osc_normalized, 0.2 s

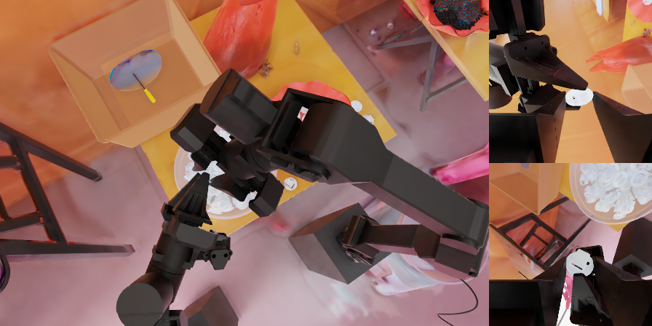R 261 -11 305, 31 55 -78, -81 -27 -52, 30. L 258 -2 299, 58 -80 14, 40 13 -91, 30. Camera 131 -5 796, 22 -13 -97, -54 -84 -1

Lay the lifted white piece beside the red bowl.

[-0.001, 0.001, 0.003, 0.000, 0.000, 0.000, 0.45, 0.000, 0.000, 0.000, 0.000, 0.000, 0.000, -0.38]
